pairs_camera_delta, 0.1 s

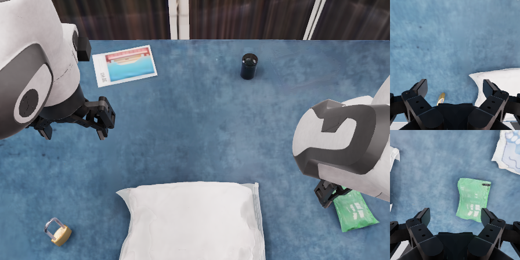R 274 117 772, -3 56 83, 93 -28 23, 78. L -203 6 719, -1 48 88, 100 1 0, 85. Camera 817, 0 -48 -88

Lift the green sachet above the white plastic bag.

R: position x=+27 y=+9 z=-3 rotation rx=+3.7 ry=+1.9 rz=-0.4 grip=-1 | L: grip=-1
